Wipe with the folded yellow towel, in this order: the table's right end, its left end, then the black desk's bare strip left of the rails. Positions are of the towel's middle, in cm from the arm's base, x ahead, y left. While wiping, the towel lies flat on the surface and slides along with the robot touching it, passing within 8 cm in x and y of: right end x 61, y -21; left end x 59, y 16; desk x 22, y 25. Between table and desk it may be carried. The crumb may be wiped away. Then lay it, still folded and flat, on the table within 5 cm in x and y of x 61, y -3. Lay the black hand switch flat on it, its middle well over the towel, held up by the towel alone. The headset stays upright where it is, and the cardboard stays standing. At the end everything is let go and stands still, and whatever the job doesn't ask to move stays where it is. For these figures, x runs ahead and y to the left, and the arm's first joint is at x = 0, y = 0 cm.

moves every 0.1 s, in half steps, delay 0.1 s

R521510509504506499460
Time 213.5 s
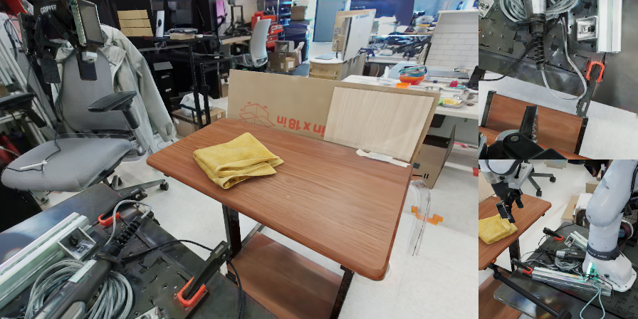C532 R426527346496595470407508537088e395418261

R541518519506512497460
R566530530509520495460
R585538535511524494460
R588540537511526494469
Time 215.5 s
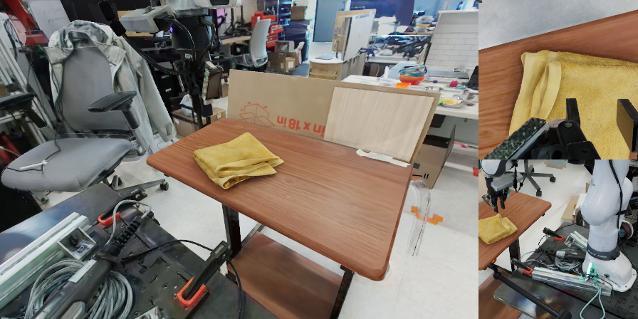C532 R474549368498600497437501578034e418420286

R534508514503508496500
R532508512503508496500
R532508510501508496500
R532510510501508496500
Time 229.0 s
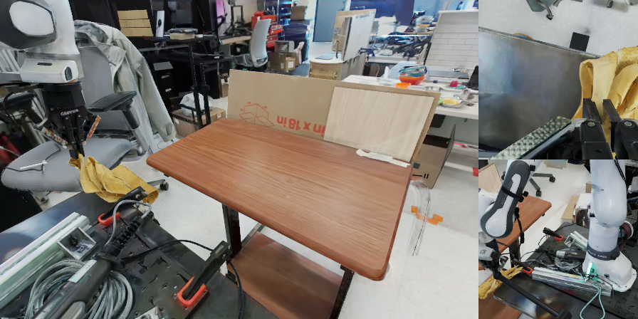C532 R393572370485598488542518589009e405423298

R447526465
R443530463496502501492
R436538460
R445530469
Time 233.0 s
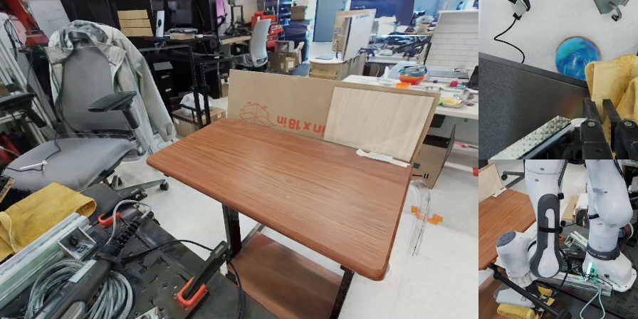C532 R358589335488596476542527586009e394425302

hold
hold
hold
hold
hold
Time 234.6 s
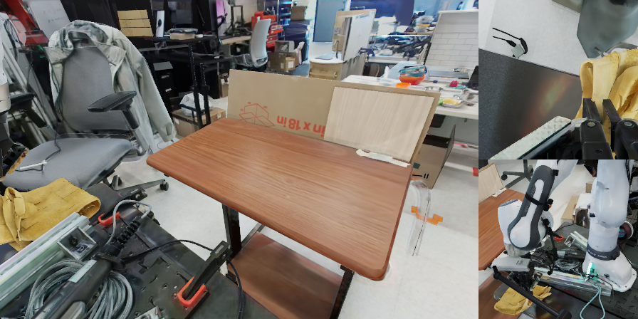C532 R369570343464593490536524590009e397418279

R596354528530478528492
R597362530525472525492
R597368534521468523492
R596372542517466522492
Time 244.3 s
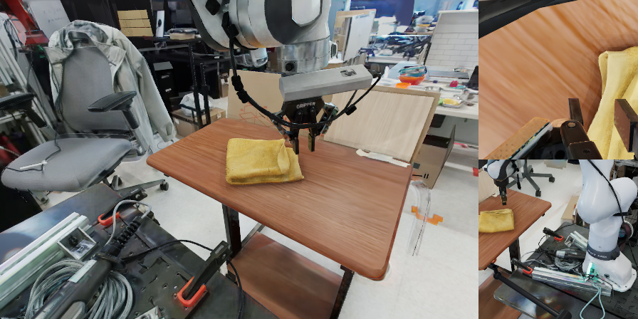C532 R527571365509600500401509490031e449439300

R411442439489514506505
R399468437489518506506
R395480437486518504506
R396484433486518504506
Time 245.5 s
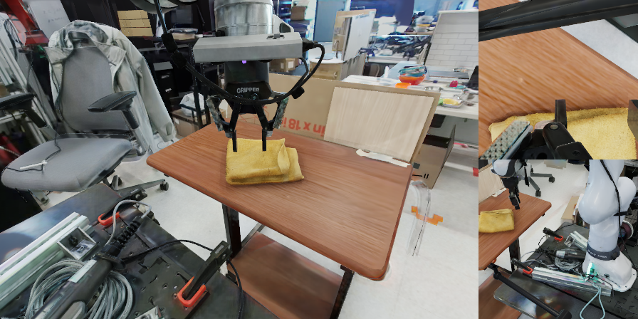C532 R495560346499598481400500507052e429424289

R428482445490512497500
R428480445490512497506
R424480444490514497506
R415480437488514500505
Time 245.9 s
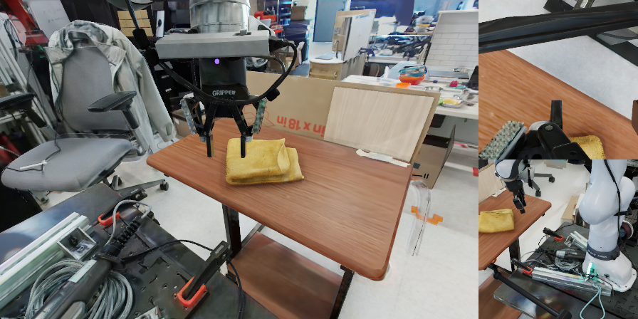C532 R485559339496597475401499513058e424422286

R429484449492512499500
R425482449492512499506
R420482446490514499506
R410482441488516500500
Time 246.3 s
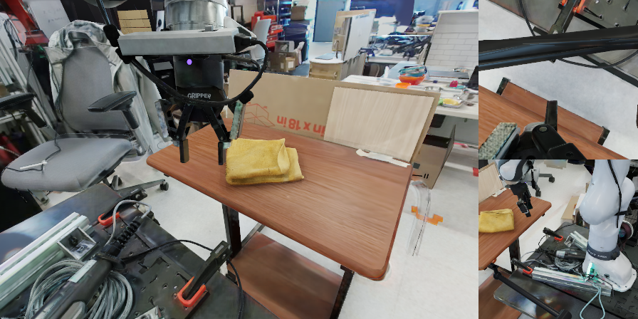C532 R475558333493595469402499518064e419420282

R423484454492514499500
R421484454492514499505
R417484452492516499505
R408484446490518501500
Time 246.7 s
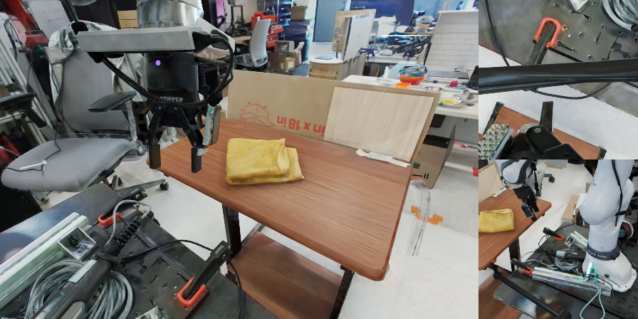C532 R464556325490592462403499524072e413418278

R424486456494514501500
R424486456494514499506
R428486457494514499506
R428486457494514499505
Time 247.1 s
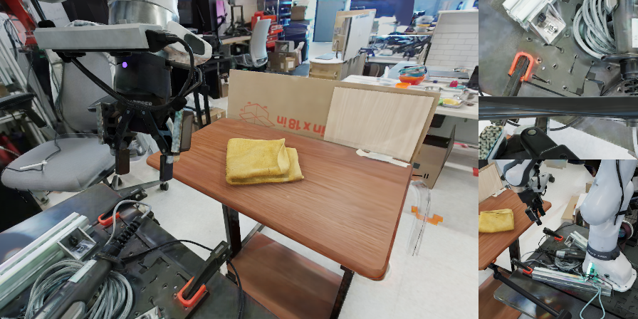C532 R455555320486590458404499529075e409417275

R434488460494512499500
R445488467496510499500
R454490472498510498500
R461492477500510498500
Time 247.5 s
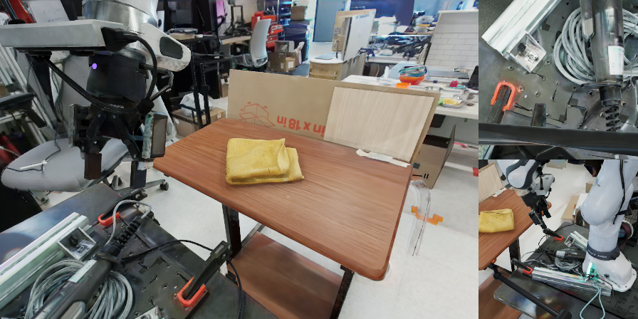C532 R447554315483587454406499533078e405417271

R465494480500510498500
R467494482499508496500
R470494484499508496500
R470494484499506496500
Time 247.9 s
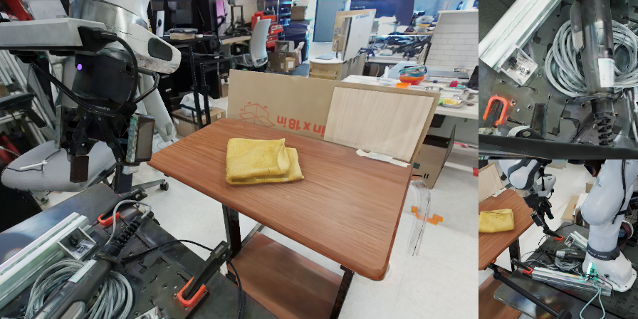C532 R444553313482587454406499535078e403417269

R470494484500506498500
R474494487500506498500
R481496490502506498500
R485496494501506496500
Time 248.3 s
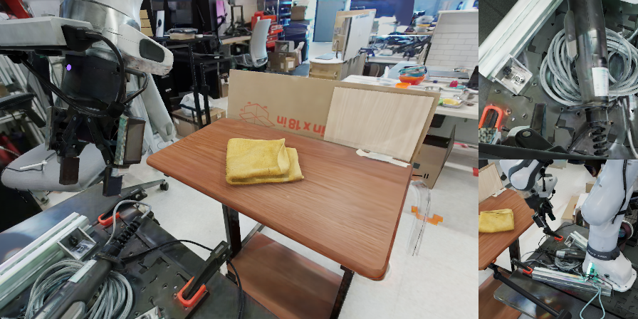C532 R441553311481586453407499536078e402417268

R487498494501504496500
R487498496501504496500
R487498496
R489498495
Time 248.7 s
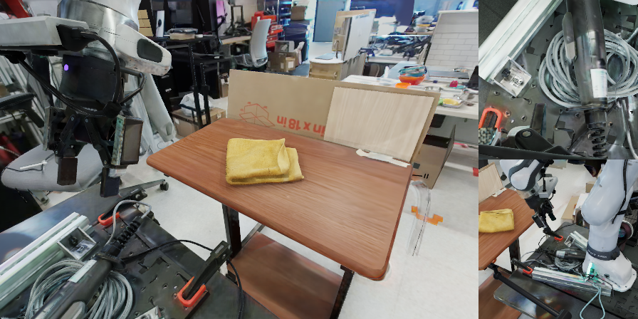C532 R440553311481586453407500537078e401417267

R494498497
hold
hold
hold
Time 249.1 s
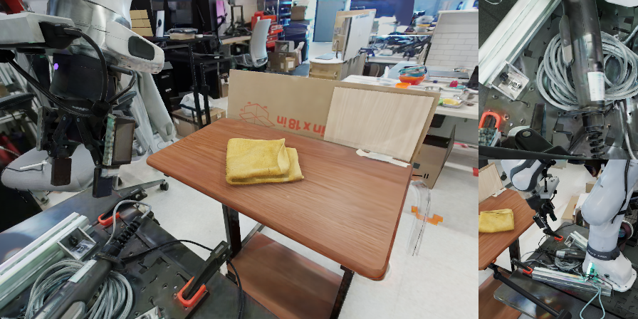C532 R439552310482587453407501538078e399417266

R502502502
R503504504
R503504504
R503504504
R503504504
R503504504
R503504504
R503504504
R502502502
hold
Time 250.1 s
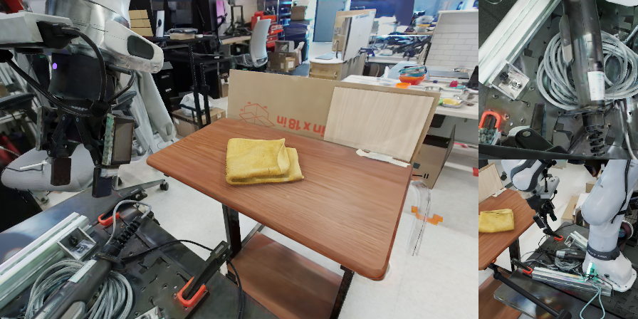C532 R439552311482587454407501538078e399417266

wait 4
R497520490
R493540479
R485566466
R482582452
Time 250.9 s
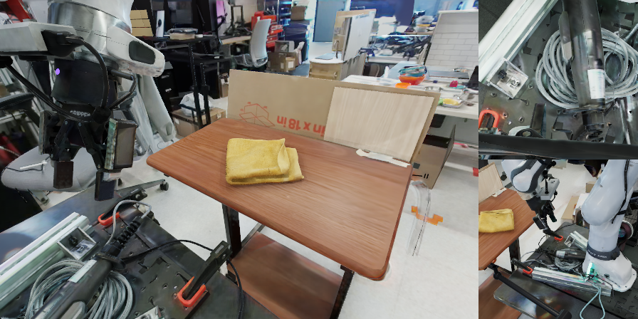C532 R439555310482587454407500538078e401417267

R481582448
R482584444498498498500
R484582444
R487574449498496498500
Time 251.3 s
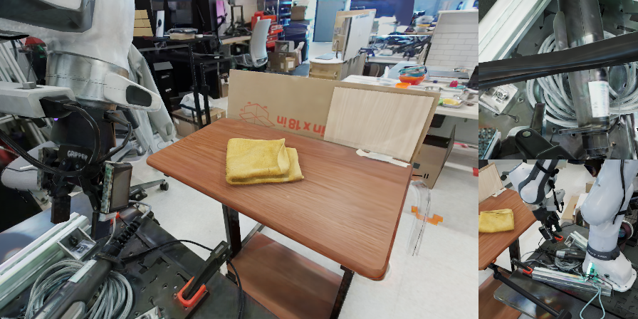C532 R435568304480587455408499538078e406417273

R488568453
R491558459
R493550463
R498534470
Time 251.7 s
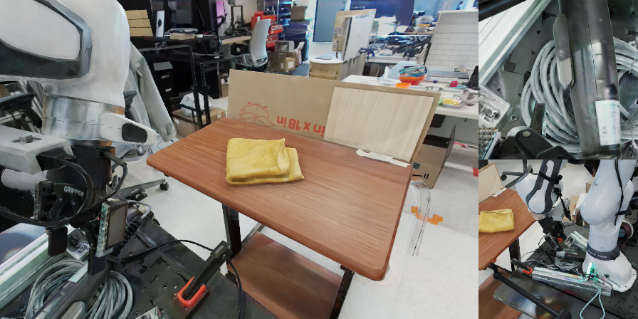C532 R433576300481587454407499537078e411418278

R498528472
R501524476
R501522476
R501518478
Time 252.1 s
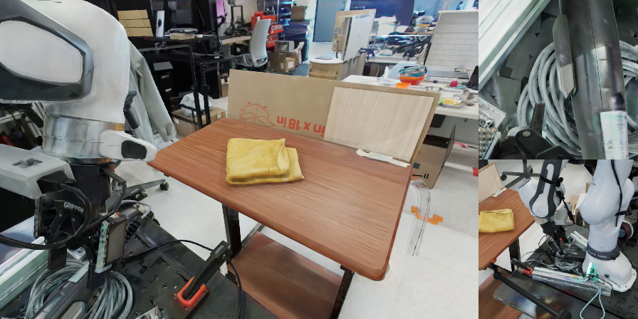C532 R433581298480587454407499537078e415419281

R499516478
R499516478
R499518476
R499520476
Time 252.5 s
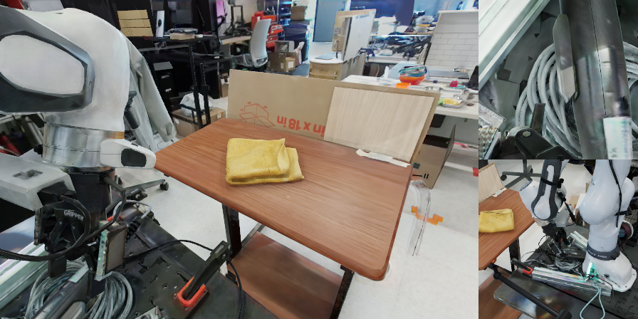C532 R432583297480587454407499537078e417420283

R499514478
R501510480
R502504484500498498460
R504502485499498496460
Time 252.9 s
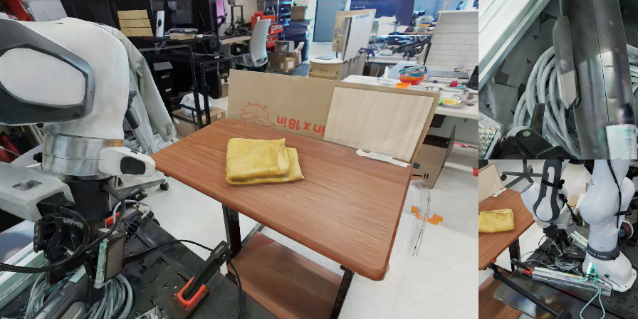C532 R432585296480587454407499537076e419420284

R502500486499498496460
R502500486500498498460
R500500488500498498460
R500500488500498498460
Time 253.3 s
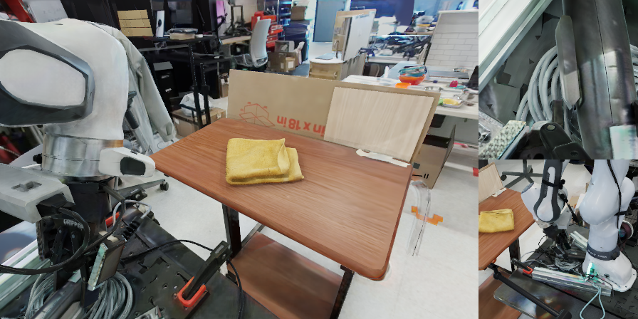C532 R432585295481587454407499537053e420420285

R500500488500498498460
R500500488500498498460
R500500488
R500500488
R500500488
R500500488
R500500488
R500500488
R500500488
R500500488
R500500488
R500500488
R500500488
R500500488
R501474492
R503446496
R509406505
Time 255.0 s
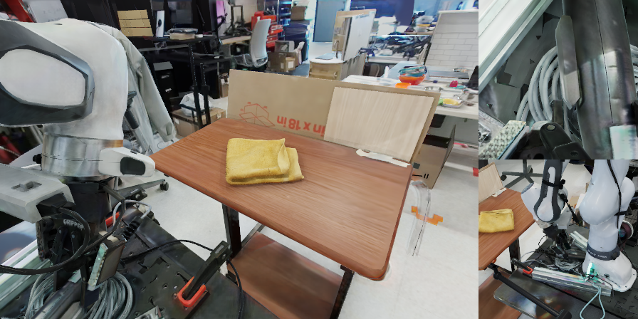C532 R432585295481587454407500537053e418420283

R514368516
R527370539
R538386558504494499490
R538412561502492500490
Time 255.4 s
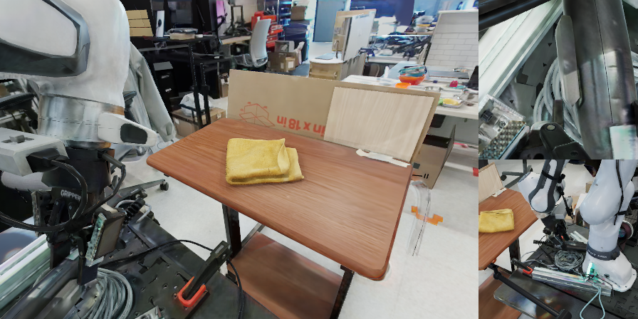C532 R436572298482587453408501538053e409417274

R541442565501494504490
R543462569499494506490
R550476574497494508490
R536484556495494509490
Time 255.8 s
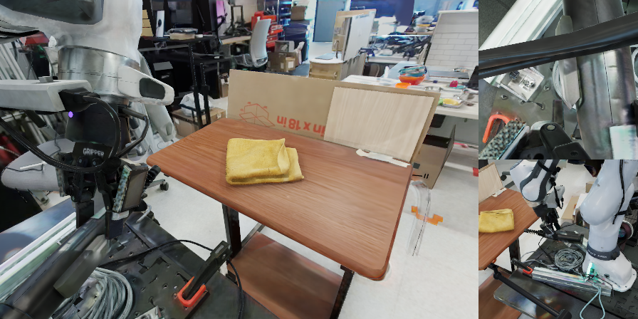C532 R444564307485589456407503536053e406417272

R540488557493494509490
R546490560493494509490
R559486567493494507490
R547486552493494507490
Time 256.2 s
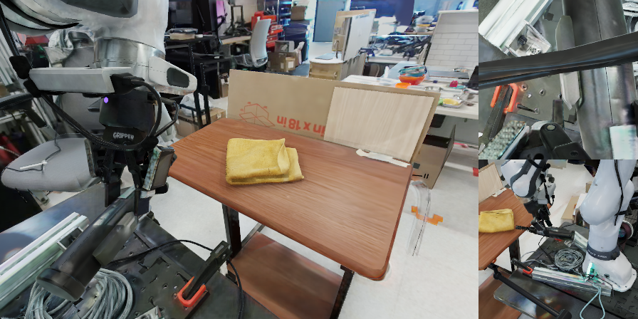C532 R451564316485589456407502536053e412418278

R552488554493494507490
R554488555493492507490
R563486564493492507490
R549486550493494507490
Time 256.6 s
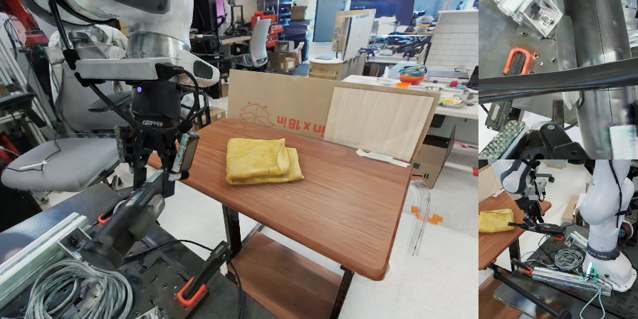C532 R458564324485588456406502535053e418420284

R552486554493494507490
R554486557493492507490
R561484567495492505490
R547484552495494505490
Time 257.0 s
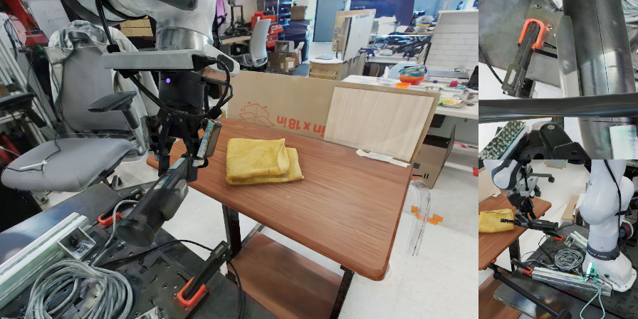C532 R466563332485588455406501534053e424423290

R548486556495494505490
R552486558493492507490
R559484567493492507490
R545484553493492507490
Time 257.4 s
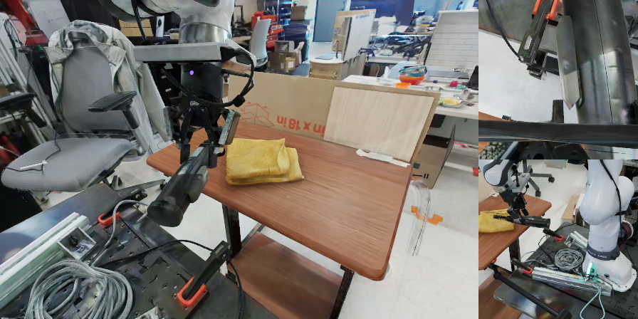C532 R474563340486588455405502533053e430426295

R548486558493492505490
R551486562493492505490
R558484571495492505490
R542484557495492505490
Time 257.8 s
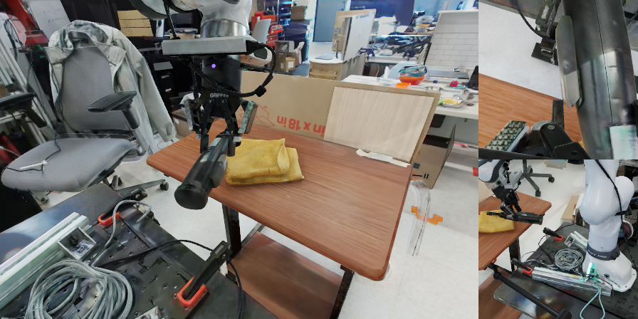C532 R482562348487588455405502532053e435431300

R544486561495492507490
R547486562493492505490
R554484574493492505490
R540484559493492505490
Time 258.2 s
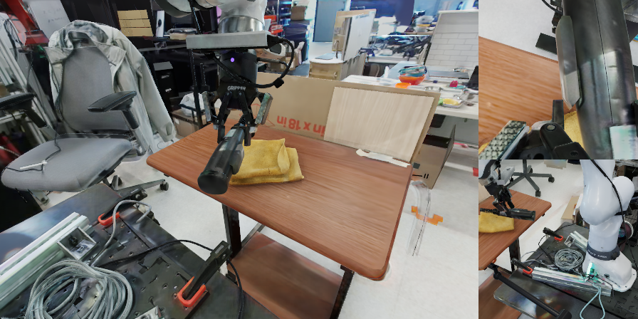C532 R490562356487588455405501531053e440436305

R543494563493492505490
R545502567493492505490
R540504561493492505490
R534518556495492505490
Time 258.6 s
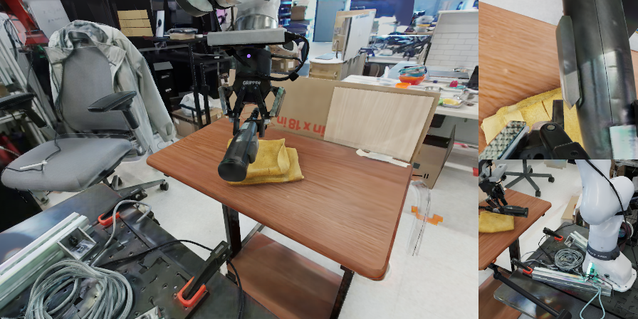C532 R497562365487588455405501530053e444443310

R524528545495492505490
R517528536493492505490
R507526525493492505490
R503522520493494505490
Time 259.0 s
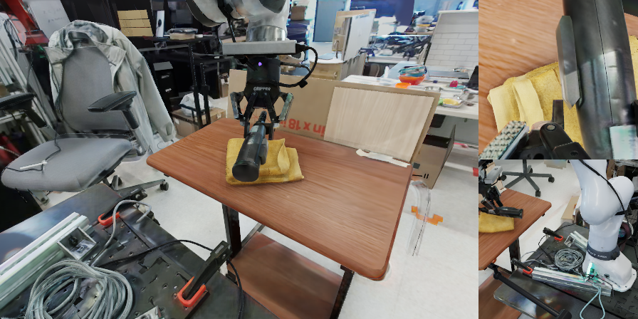C532 R502568370487588455404501529053e448450315

R498514516494494503490
R496508515494494503490
R494500513494494503490
R493500511494494503490
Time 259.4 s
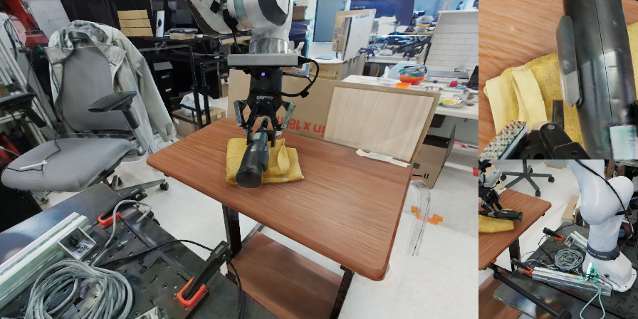C532 R503573371486588454404500529053e450454317

R493500509494494503490
R491504509494494503490
R491508507496494503490
R491506507496494503490
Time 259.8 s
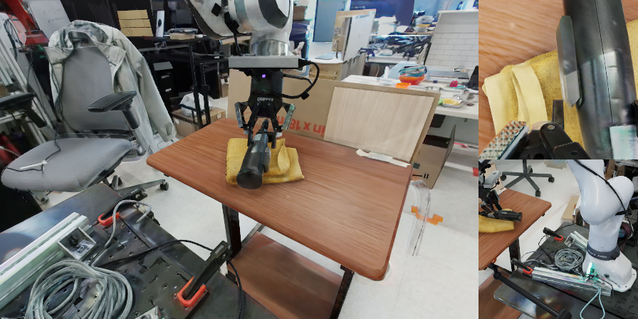C532 R503574372486588454404500529053e451456318

R491506507496494503490
R491506507496494503490
R491506507496494503490
R491506507496494503490
R491506507496494503490
R491506507496494503490
R491506505
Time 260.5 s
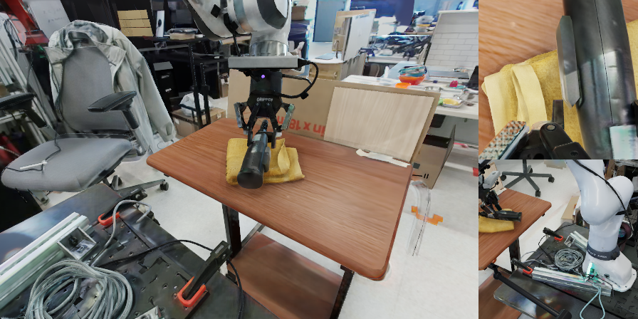C532 R503574372487587452404501527053e450456319

R493504505
R494504503
R494504501
R494504501
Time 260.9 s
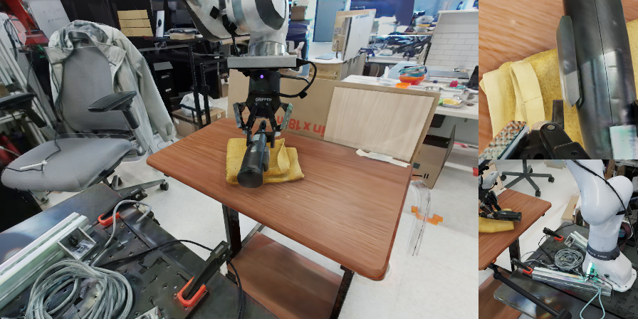C532 R503574372488587451403501526053e450457320

R494504501
R494504501500502502523
R494504501500502502523
R494504501500502502523
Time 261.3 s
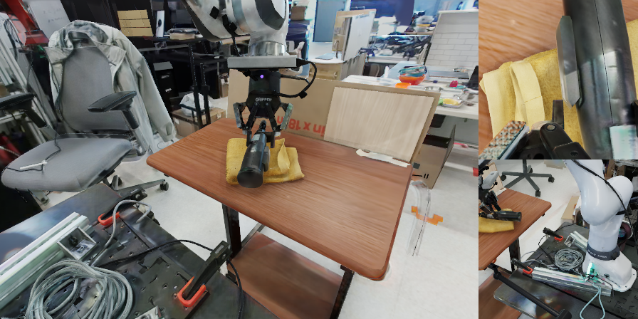C532 R503574372488586451403501526060e450457320

R496502501502502502516
R498494502502502500507
R501488504
R501488504
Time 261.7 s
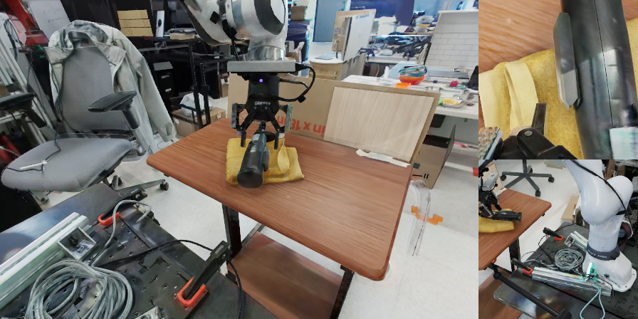C532 R502576372487586451403500526076e450458320

R498490500
R496492499
R496494497
R496496497
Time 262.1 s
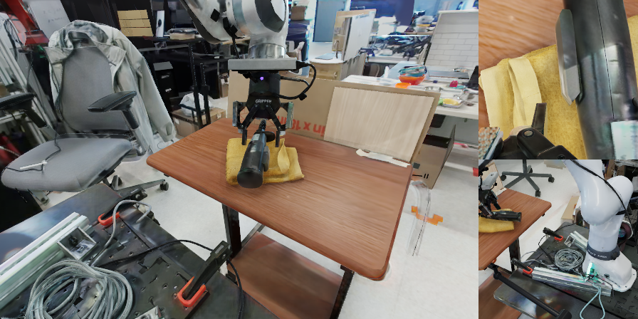C532 R503575373488586451403501526076e450458320

R495496495
R495474495
R495452493
R492416489
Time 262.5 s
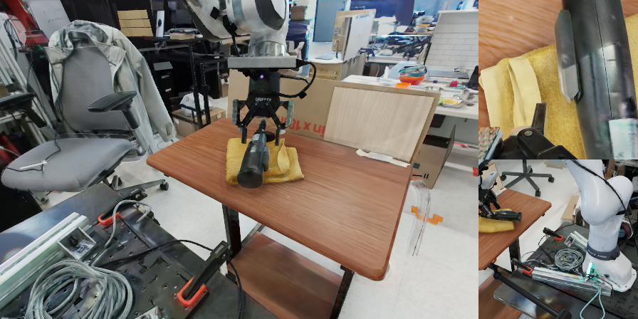C532 R503573374487587452403501526076e450457320

R488386483
R481370476500500502510
R474364471500498502510
R472386471499496504510
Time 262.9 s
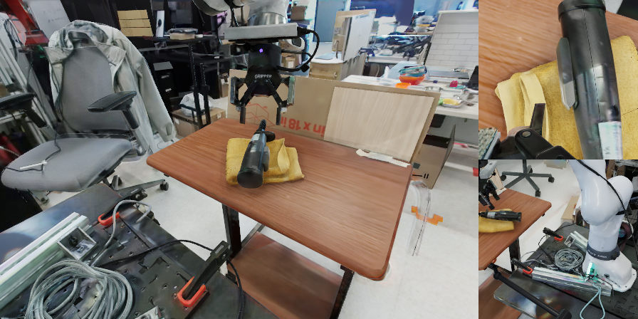C532 R502556372487587452404501528086e446449316

R474408471
R481450478
R488480485
R492500489
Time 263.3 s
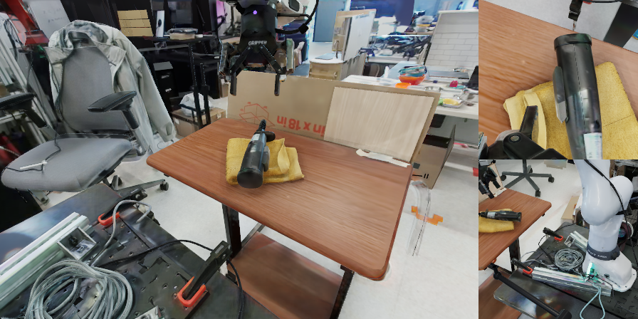C532 R500543370488587452404501527088e442442312

R495508493
R495506495
R497504496
hold
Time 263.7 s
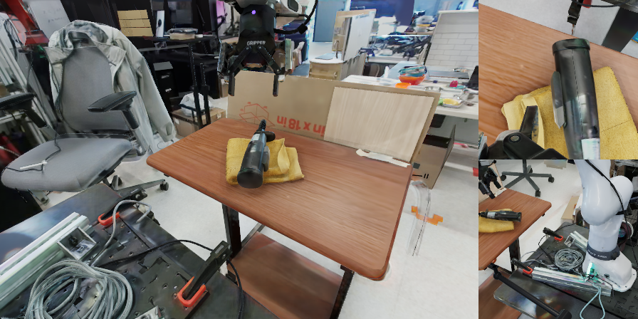C532 R499544369487587452404501527088e442442311

hold
hold
hold
hold
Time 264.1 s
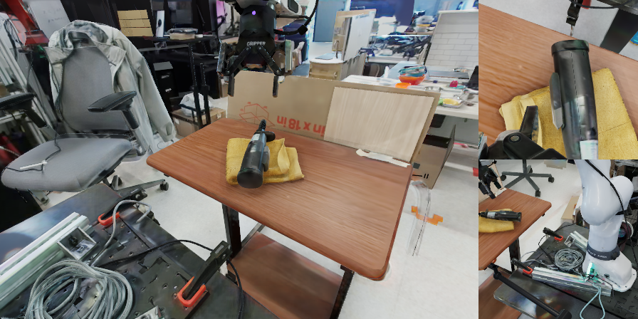C532 R499544369487587452403499526088e442442311

hold
hold
hold
hold
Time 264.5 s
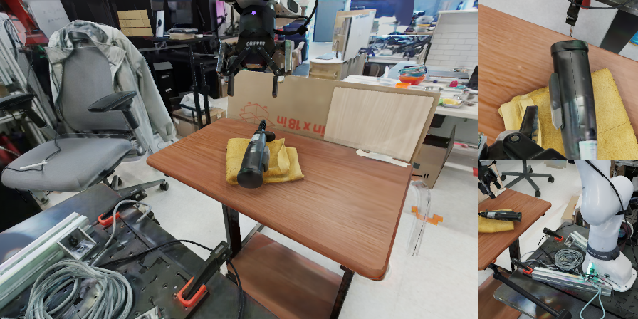C532 R499544369486586452403499526088e442442311

hold
hold
hold
hold
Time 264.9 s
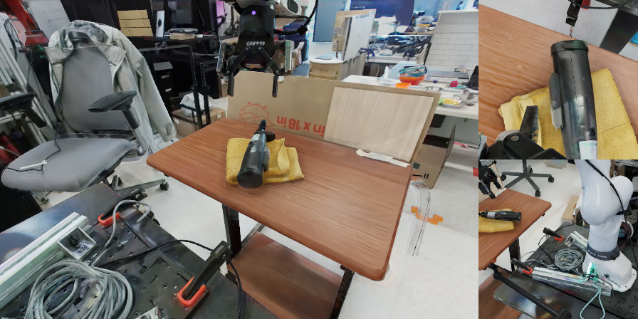C532 R499544369486586452403499526088e442442311

hold
hold
hold
hold
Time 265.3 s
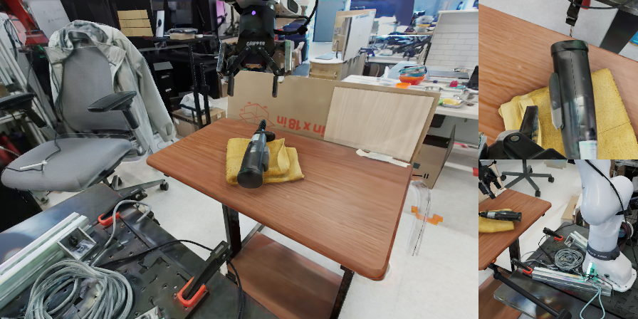C532 R499544369486586452403499526088e442442311

done
